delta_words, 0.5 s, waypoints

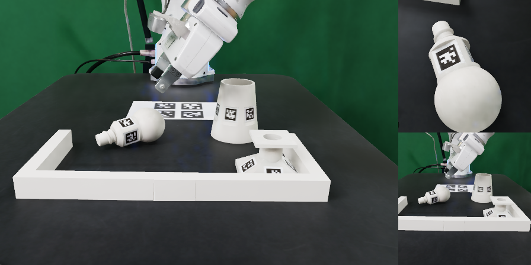R -61 138 635, -61 78 -10, -18 -1 98, 79. Camera 249, 1 35 94, 100 -3 0

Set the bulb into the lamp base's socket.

R right 1 down 12 away 3 ccw 22 tipright 1 open 1
